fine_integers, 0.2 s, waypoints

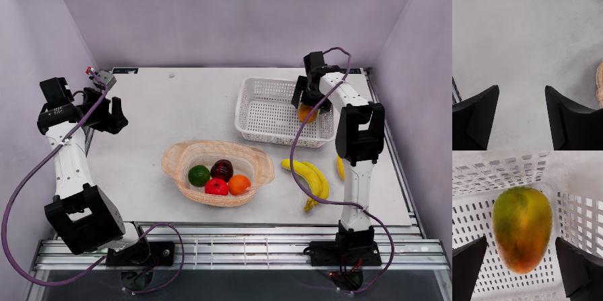R 516 -262 65, 44 -17 -88, -33 -95 2, 82. L 340 369 240, 74 -34 -59, -41 -91 0, 59. Camera -204 30 933, 52 2 -85, 0 -100 -2
51580,-26174,6508,29202,-4839,7233,8240,34038,36906,23987,25784,-5560,13116,5880

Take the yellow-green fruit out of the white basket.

52115,-26388,5099,29261,-4654,7433,8370,34103,36931,24093,25765,-5602,13198,5888
